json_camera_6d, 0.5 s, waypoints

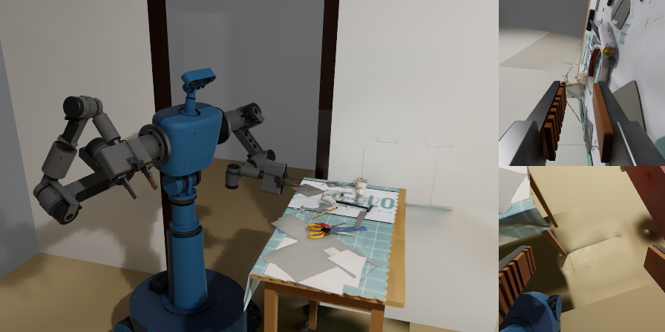R -305 69 1301, 54 83 -10, -60 30 -74, 68. L 207 72 1925, 96 21 -21, -16 96 23, 16. Base. Camera 790, 0 -94 -34
{"right": {"position": [-0.305, 0.069, 1.301], "rotation": [0.584, -0.460, -0.669, -0.605, 0.303, -0.737], "gripper": 0.068}, "left": {"position": [0.207, 0.072, 1.925], "rotation": [-0.246, 0.187, -0.951, -0.163, 0.959, 0.231], "gripper": 0.016}, "base": [0.000, 0.000, 0.000]}

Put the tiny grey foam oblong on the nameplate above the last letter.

{"right": {"position": [-0.305, 0.069, 1.301], "rotation": [0.584, -0.459, -0.670, -0.605, 0.303, -0.736], "gripper": 0.068}, "left": {"position": [0.234, 0.079, 1.870], "rotation": [0.148, 0.033, -0.988, -0.499, 0.865, -0.046], "gripper": 0.016}, "base": [0.000, 0.000, -0.004]}
